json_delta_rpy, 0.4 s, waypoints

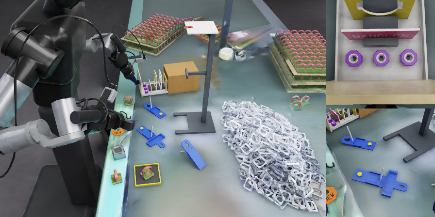R 250 -225 271, 43 75 -50, 87 -50 0, 103. L 260 310 63, 49 9 -87, 18 -98 0, 9. Camera 384 -1032 962, 1 78 -63, 100 -2 -1

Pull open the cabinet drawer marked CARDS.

{"right": {"position": {"x": 0.2, "y": 0.2, "z": 0.2}}, "left": {"position": {"x": -1.6, "y": -0.3, "z": 0.0}, "rotation": {"roll": -0.3, "pitch": 0.3, "yaw": -0.4}, "grip": 0.00}}
